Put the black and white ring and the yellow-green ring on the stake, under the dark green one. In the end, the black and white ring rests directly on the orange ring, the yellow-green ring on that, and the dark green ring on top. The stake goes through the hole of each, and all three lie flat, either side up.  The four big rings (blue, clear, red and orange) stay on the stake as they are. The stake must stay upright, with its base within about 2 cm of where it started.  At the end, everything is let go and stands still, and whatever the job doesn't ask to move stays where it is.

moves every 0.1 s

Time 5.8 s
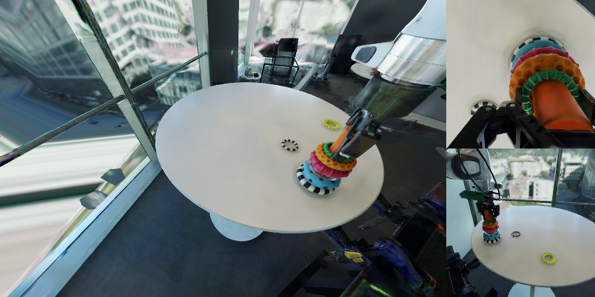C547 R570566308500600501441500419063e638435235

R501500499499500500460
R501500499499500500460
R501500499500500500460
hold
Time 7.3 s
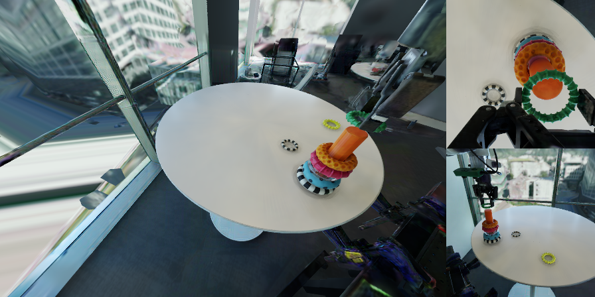C547 R571541308501600500442501419063e646435224

R516475526
R525492543499499501490
R531515555
R533532561499498499490
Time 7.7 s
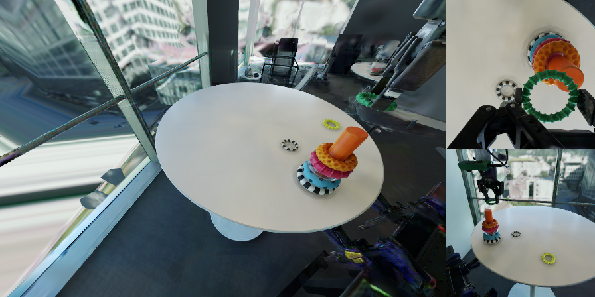C547 R578538317498600499442499419063e647435226

R528548559500497498490
R522559556501497498490
R517567549502497498490
R514571544502496499490
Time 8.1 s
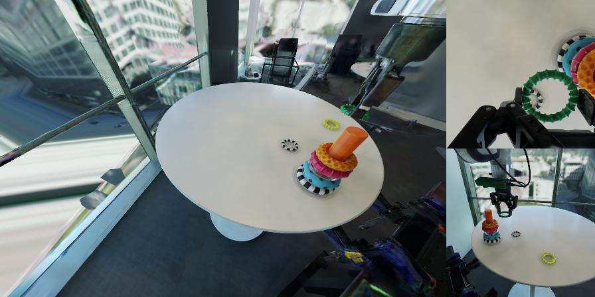C547 R585553331499600498443498418063e640435238

R511574537502496499490
R510576531502497499490
R506577525502497500490
R504578520502498500490
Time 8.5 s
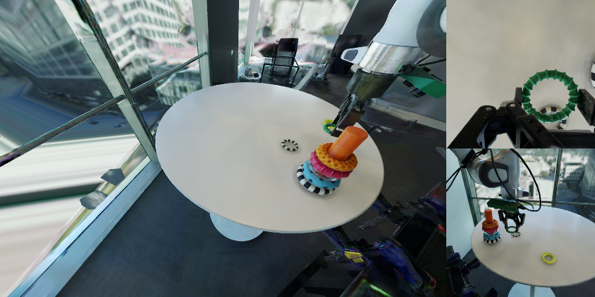C547 R589575338501600499446499416063e631439253

R501572515
R500566512
R499549510
R498535510
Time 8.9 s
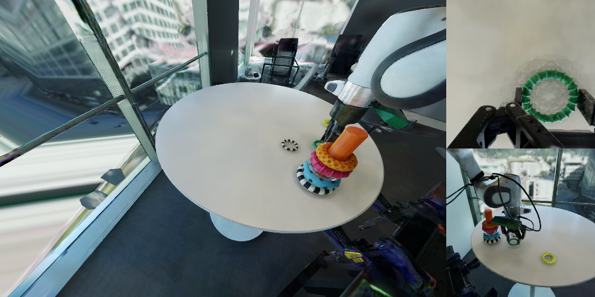C547 R590593339502600498446499416063e624445265

R497519509
R496508509502499502490
R496503507502499502490
R496502506
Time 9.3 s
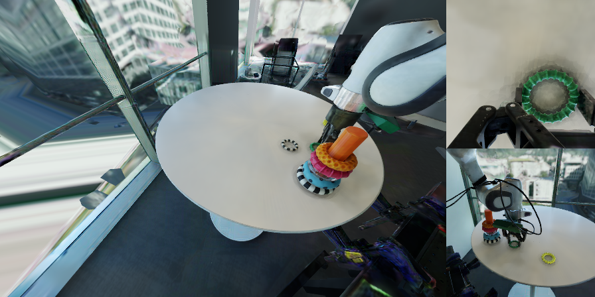C547 R590596340501600498447499415063e623446268

R497502505
R497502505
R498502504
R499502503
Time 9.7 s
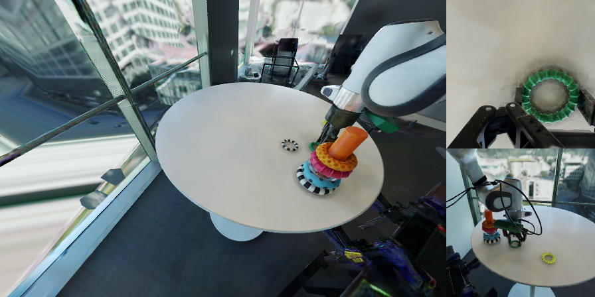C547 R589596341500600500447500415063e623447268

R499502502
hold
hold
hold
hold
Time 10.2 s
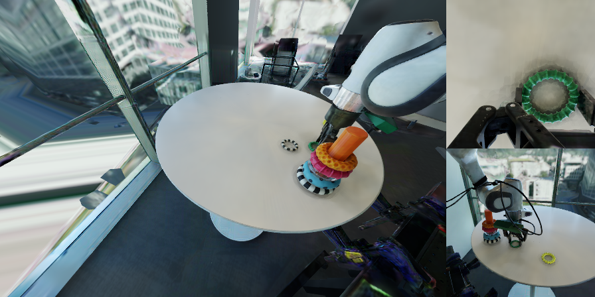C547 R589597341500600500447500415063e623447269

R500501499500500500516
R500501499500500500516
R500501499500500500516
R500500499500500500510
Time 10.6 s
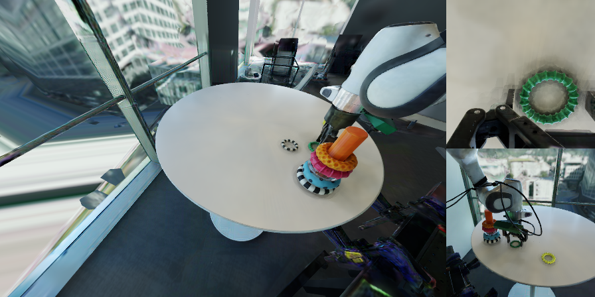C547 R589597341500600500447500415078e622447269

hold
R500497501
R500496501
R500497500
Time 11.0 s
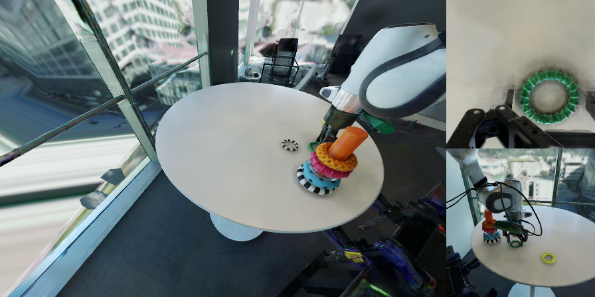C547 R589598341500600500447500415079e622447269

R501497499
R501497499
R501497499
R500488499
R498478499
R483470501
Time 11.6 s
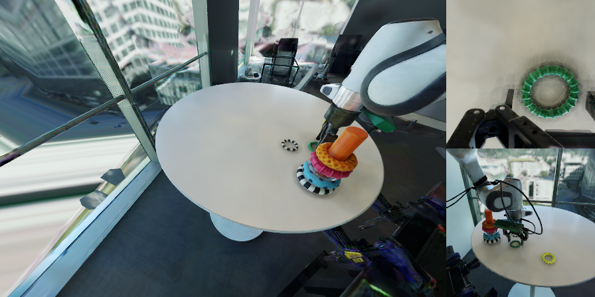C547 R588595342499600501447500415079e623447268

R468466502
R450473504499499499500
R437482505
R440499505
